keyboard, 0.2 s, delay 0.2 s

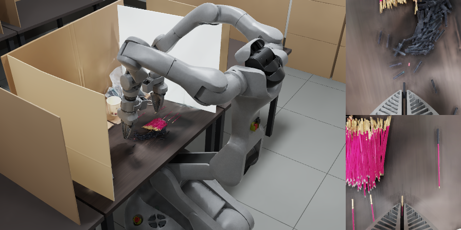R -81 1200 1803, -1 100 -1, -78 0 63, 1. L -222 1191 1559, -15 98 10, 67 17 -72, 3. Camera 1230, 0 56 83, 100 0 0

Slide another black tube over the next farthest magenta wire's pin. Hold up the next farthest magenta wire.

R> a20 s11 k1 q1 j1 x1 L> d3 r1 w30 i5 q2 j6 x3
